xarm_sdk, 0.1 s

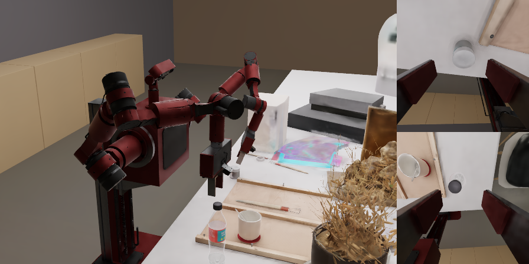R 407 -319 307, 0 -1 -100, -5 -100 1, 55. L 287 397 102, -33 -8 -94, 22 -97 0, 70. Base. Head 1 47. Camera 814 -1523 962, -34 88 -34, 93 36 0
right.set_servo_cartesian([407.3, -319.1, 306.6, 179.3, 0.2, -3.0])
right.set_gripper_position(505)
left.set_servo_cartesian([287.3, 397.2, 102.1, 179.8, 19.7, 12.9])
left.set_gripper_position(643)
base.move(0.0, 0.0, 0.0)
head.move(0.9, 46.9)

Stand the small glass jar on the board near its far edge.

right.set_servo_cartesian([407.2, -319.0, 306.6, 179.3, 0.2, -3.0])
right.set_gripper_position(501)
left.set_servo_cartesian([282.6, 392.8, 77.6, 179.8, 19.6, 13.0])
left.set_gripper_position(650)
head.move(0.9, 46.8)
